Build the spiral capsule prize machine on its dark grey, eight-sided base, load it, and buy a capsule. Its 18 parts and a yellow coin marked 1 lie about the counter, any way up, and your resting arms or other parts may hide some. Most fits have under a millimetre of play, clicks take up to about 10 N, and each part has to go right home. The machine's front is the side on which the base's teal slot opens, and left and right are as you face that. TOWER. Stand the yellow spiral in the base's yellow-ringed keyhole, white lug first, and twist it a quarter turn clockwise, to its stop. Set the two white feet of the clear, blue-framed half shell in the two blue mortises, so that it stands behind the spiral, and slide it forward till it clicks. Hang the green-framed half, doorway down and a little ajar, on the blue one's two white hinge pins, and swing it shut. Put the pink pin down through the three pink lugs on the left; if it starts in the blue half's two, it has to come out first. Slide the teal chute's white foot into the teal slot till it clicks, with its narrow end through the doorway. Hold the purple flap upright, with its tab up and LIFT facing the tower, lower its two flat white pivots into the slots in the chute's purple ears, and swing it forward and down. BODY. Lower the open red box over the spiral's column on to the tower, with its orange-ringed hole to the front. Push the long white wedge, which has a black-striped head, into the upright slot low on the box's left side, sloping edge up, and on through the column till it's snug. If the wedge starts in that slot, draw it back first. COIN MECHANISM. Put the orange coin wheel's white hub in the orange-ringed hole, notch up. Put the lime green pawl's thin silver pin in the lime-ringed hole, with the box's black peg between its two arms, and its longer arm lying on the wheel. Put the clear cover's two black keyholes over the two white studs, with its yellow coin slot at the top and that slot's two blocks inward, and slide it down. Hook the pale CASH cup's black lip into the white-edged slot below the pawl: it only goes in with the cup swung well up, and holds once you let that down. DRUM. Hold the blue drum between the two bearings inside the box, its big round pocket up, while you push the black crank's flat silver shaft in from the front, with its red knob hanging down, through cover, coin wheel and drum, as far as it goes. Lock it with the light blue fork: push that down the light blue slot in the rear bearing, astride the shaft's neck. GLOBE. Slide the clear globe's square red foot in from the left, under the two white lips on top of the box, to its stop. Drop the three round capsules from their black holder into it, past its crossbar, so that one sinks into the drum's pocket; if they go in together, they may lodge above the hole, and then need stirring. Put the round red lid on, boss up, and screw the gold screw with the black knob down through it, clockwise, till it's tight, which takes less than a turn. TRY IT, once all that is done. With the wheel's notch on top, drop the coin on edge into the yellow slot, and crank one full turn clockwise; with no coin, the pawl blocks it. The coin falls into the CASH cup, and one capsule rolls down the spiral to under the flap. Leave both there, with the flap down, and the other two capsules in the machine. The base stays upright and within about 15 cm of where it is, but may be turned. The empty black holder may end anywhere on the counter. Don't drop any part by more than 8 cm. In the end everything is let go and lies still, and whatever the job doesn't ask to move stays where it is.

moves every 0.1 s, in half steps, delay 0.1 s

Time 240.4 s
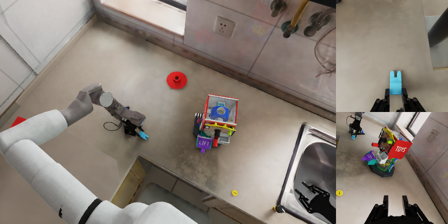C566 R610702272443528577563455563026e603667158 L466753337548583470449498414022e385665300

L507438508504502499490
L508430506506502498490
L524408509515510501490
L535390510523516507490
L559382514532522508490
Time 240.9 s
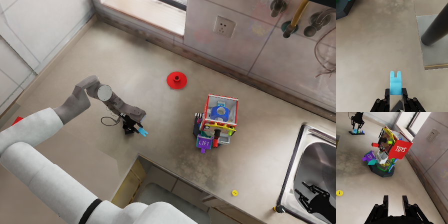C566 R610702272443528577563455563026e603667158 L469734338542587473444502417022e384662299

L572386514534524508490
L582394513535526510490
L585400514537528511490
L587406516540530514490
L590408517540528514490
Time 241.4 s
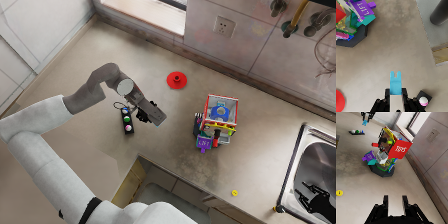C566 R610702272443528577563455563026e603667158 L488711341529596493427517434022e395651309

L595416515539528515490
L596422517541530516490
L600428518541530516490
L604430514541530516490
L606436516544532517490e618416495
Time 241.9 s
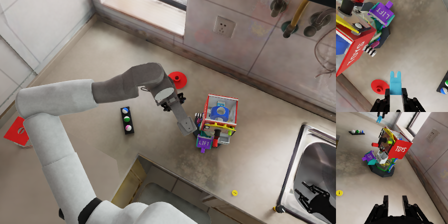C566 R610702272443528577563455563026e603667158 L512693345517596521410523462022e420631316

L608440515544532519490
L611448516546532519490
L614454515546534519490
L611470512546534519490e615452458
L609480513546534519490e610458449
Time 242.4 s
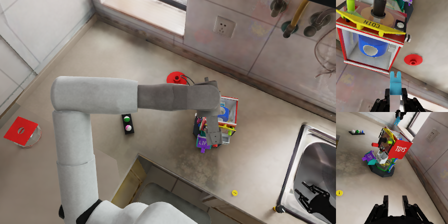C566 R610702272443528577563455563026e603667158 L539682350512584553401516498022e447618312

L582506511542528518490
L561528507532524515490
L532536502518516509490
L514532498508508506490e525490481
L503516497e513486481
